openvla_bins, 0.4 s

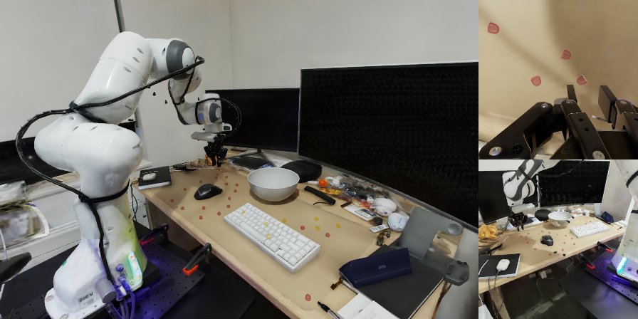R -115 23 1238, 3 95 32, -82 -16 55, 31. Camera 503, -4 -94 -34

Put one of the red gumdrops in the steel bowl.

128 150 137 129 128 127 91
